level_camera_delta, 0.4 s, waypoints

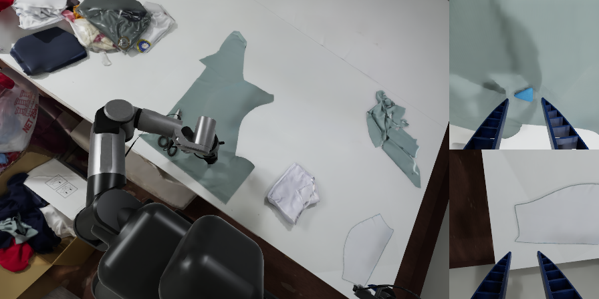R 761 900 -358, 28 96 4, 45 -17 87, 38. L 125 989 221, 24 97 2, -6 -1 100, 49. Camera 1019, 17 96 23, 98 -18 0

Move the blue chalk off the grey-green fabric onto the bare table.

R500499501500500500501 L498516500499500500496
